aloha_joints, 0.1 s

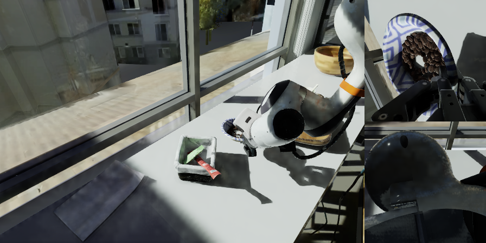R joints -11 12 11 -142 -102 144 55, 515 -76 114, 45 -54 -71, -42 57 -71, 12. Camera 320 559 641, 50 -66 -56, -82 -57 -5
[-0.200, 0.217, 0.198, -2.485, -1.788, 2.507, 0.964, 0.14]

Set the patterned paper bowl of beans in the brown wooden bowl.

[-0.199, 0.186, 0.199, -2.511, -1.740, 2.500, 0.917, 0.14]
